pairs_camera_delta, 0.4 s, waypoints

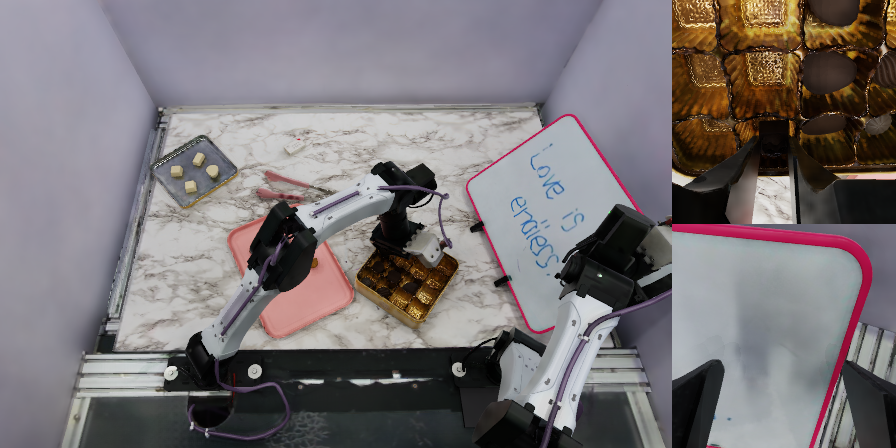R 532 87 795, 82 0 57, 33 82 -47, 88. L 124 60 994, 24 66 71, -60 68 -43, 20. Camera 953, 0 -50 -87

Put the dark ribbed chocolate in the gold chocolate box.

R: position x=+0 y=+0 z=+1 rotation rx=+0.1 ry=-0.1 rz=-0.1 | L: position x=+3 y=-3 z=-1 rotation rx=+0.8 ry=+1.4 rz=-0.3 grip=-12
